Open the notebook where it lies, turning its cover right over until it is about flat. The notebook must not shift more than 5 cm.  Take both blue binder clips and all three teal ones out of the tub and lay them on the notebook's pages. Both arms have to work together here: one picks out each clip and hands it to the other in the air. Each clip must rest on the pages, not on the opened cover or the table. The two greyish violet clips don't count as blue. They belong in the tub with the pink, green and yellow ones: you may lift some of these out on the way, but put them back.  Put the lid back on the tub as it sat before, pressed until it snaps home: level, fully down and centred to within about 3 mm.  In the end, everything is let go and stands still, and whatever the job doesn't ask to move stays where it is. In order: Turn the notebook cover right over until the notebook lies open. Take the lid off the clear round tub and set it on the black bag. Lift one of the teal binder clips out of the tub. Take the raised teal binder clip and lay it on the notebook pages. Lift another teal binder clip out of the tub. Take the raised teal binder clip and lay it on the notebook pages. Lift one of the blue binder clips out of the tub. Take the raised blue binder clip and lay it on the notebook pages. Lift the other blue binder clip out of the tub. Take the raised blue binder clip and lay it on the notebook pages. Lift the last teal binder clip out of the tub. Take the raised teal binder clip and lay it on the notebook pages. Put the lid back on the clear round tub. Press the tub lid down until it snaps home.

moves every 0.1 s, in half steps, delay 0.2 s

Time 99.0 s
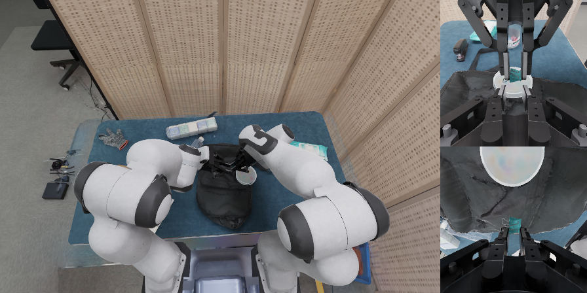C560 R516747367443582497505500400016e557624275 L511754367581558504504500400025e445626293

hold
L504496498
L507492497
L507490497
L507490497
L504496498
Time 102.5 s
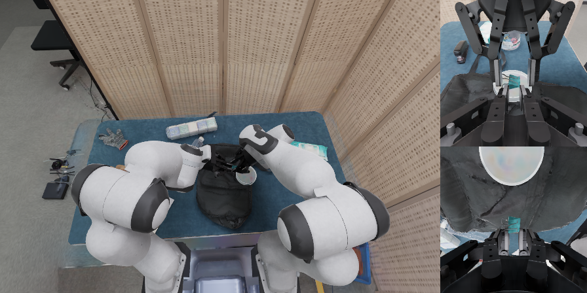C560 R516747367443582497504500400037e557624274 L513752367581559504505500400016e445626291

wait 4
R528486501500500496500
R553472503500500493500
R560462503500500493500
R556492503500498488500 L472490496
R556526505500500481500 L444480490500500504490
R562540507500500478500 L426472485
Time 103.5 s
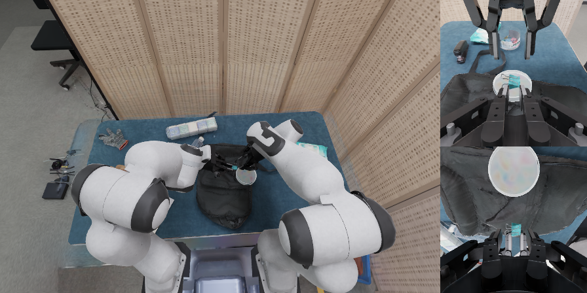C560 R527743369448585498505500400037e558624272 L512752367581559504505500400016e443625289

R540522504500500488500 L457480489
R537518505500500488500 L461500487498502506490
R548524507501500484500 L449512483499502513490
R566536509501500479500 L428510479499500513490
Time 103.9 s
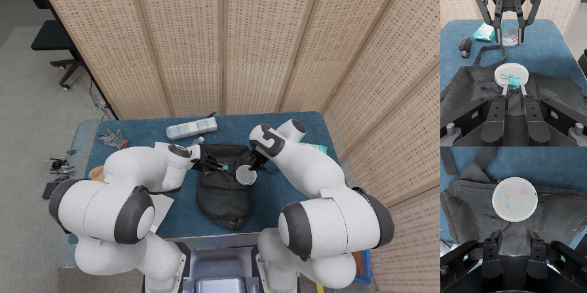C560 R537748370458591498504500400037e558624275 L501749365579561504505500400016e436624282

R539524506500500488500 L452500483500500507490
R537522505500500488500 L456506483500500507490
R548524507501500484500 L449508483498500511490
R566536509500500478500 L427508477499500513490
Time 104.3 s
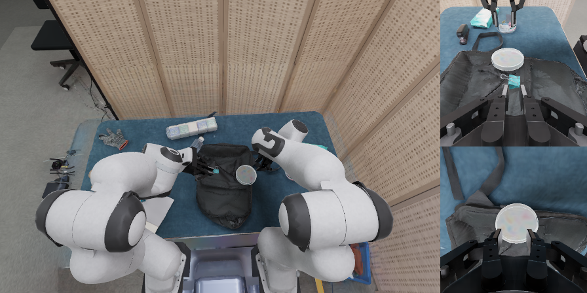C560 R547754372467595498504500400037e559624279 L490750362575566504505501400016e433624278

R540524504499500487500 L452500486500500507490
R536520507501500487500 L457504486500500507490
R548524507501500484500 L447510482498502511490
R567536507501500479500 L424510477499500513490
